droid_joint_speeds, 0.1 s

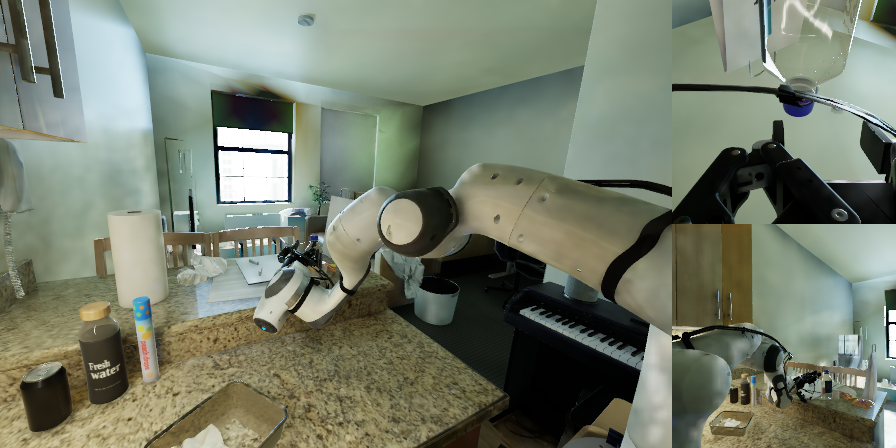R joints 14 73 13 -63 -135 86 139, 852 92 279, 69 -62 38, 67 74 -1, 60. Camera -10 465 540, 85 -49 -19, -49 -87 3

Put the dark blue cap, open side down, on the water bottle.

[0.00, -0.04, 0.00, -0.05, 0.01, -0.01, 0.01, 0.32]
